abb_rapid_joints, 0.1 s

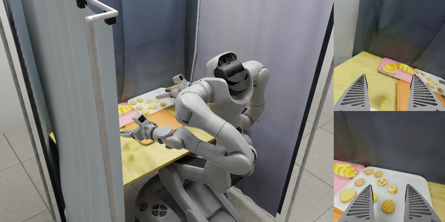R joints -78 -8 -1 -128 2 -57 13, 614 -165 78, 85 23 -48, 27 -96 0, 89. L joints 140 -18 -10 -168 -17 31 -11, 360 264 184, 94 1 -34, 12 -94 31, 119. Camera -851 1013 1235, 64 -53 -56, -64 -77 0
T_ROB_R: MoveAbsJ [-78.2,-8.4,-0.9,-128.0,2.0,-57.3,13.5], vmax, fine, tool0;
T_ROB_R: g_MoveTo 88.9;
T_ROB_L: MoveAbsJ [140.3,-17.6,-9.9,-168.4,-17.2,31.2,-11.4], vmax, fine, tool0;
T_ROB_L: g_MoveTo 119.1;

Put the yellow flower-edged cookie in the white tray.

T_ROB_R: MoveAbsJ [-79.8,-8.4,-0.9,-129.1,1.9,-56.5,13.3], vmax, fine, tool0;
T_ROB_R: g_MoveTo 90.0;
T_ROB_L: g_MoveTo 119.0;
